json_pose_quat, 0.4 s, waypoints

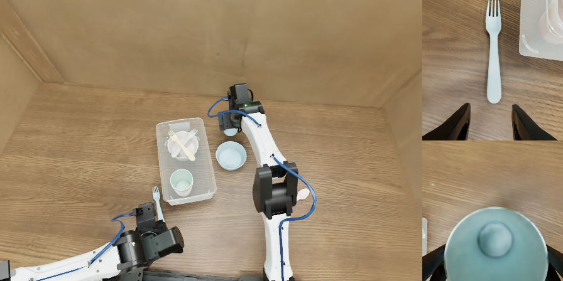R 561 -104 110, 43 11 -89, 25 -97 0, 77. L 156 127 79, 53 7 -85, 32 -94 12, 37. Camera 19 -40 924, 48 1 -88, 7 -100 2
{"right": {"position": [0.561, -0.104, 0.110], "rotation": [0.029, -0.965, -0.124, -0.228], "gripper": 0.077}, "left": {"position": [0.156, 0.127, 0.079], "rotation": [0.015, 0.945, 0.173, 0.277], "gripper": 0.037}}

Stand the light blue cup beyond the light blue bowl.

{"right": {"position": [0.562, -0.106, 0.114], "rotation": [0.029, -0.965, -0.122, -0.231], "gripper": 0.064}, "left": {"position": [0.162, 0.132, 0.083], "rotation": [0.017, 0.936, 0.188, 0.299], "gripper": 0.038}}
